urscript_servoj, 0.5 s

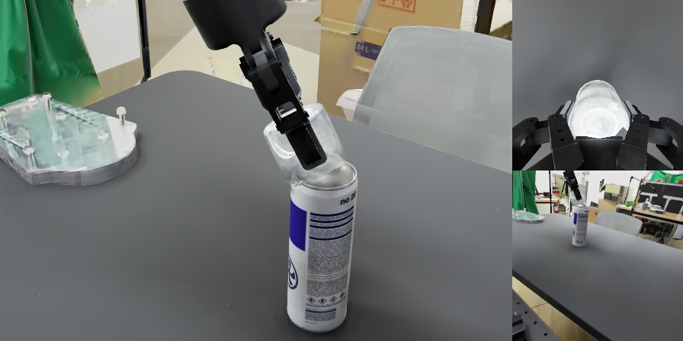R joints -168 -83 122 -137 -118 52, 473 120 199, 21 -43 -88, -69 -70 18, 54. Camera 53 -225 484, 62 60 -51, 69 -72 0
servoj([-2.9321, -1.4422, 2.1227, -2.3871, -2.0570, 0.9082])
rq_move(92)

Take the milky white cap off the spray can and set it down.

servoj([-2.9074, -1.5147, 2.0544, -2.2348, -2.0602, 0.9360])
rq_move(211)
